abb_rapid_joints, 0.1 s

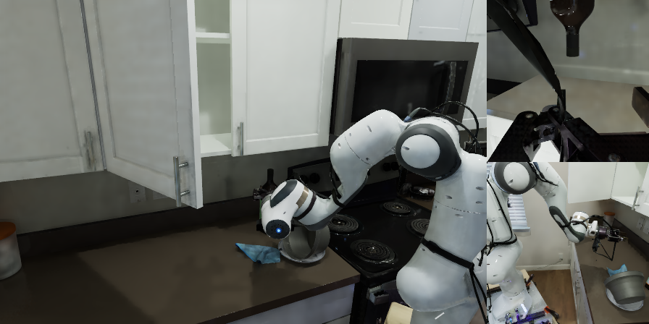R joints -35 2 32 -135 -118 115 143, 610 -206 326, 57 -82 -4, 82 57 -1, 69. Camera 26 777 794, 56 -77 -30, -81 -59 0
MoveAbsJ [-34.6,1.7,32.3,-135.3,-117.5,115.4,142.5], vmax, fine, tool0;
g_MoveTo 68.8;

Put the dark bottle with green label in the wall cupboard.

MoveAbsJ [-35.7,9.0,30.1,-131.7,-124.6,112.8,145.7], vmax, fine, tool0;
g_MoveTo 73.6;
